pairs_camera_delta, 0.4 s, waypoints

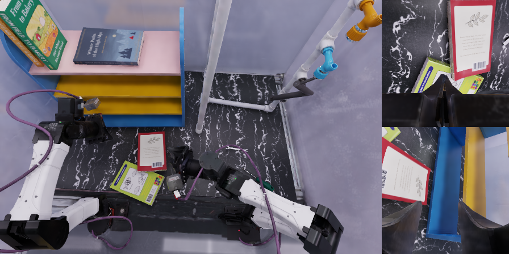R -75 106 716, -93 -13 34, -6 -86 -51, 47. L -314 40 758, 22 -2 98, 95 -22 -22, 0. Camera 903, 2 -44 -90

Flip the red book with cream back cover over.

R: position x=-13 y=+18 z=+70 rotation rx=+27.9 ry=+12.1 rz=-14.7 grip=-1 | L: position x=+37 y=+58 z=+62 rotation rx=-18.4 ry=+6.0 rz=-1.5
